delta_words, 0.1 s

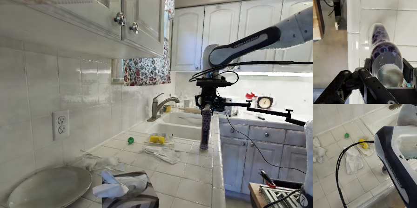R 276 173 839, 1 100 -1, -95 1 32, 45. Camera 575, 1 16 99, 100 -3 0

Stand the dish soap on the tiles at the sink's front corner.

R left 2 down 7 away 6 tipaway 1 ccw 1 close 39
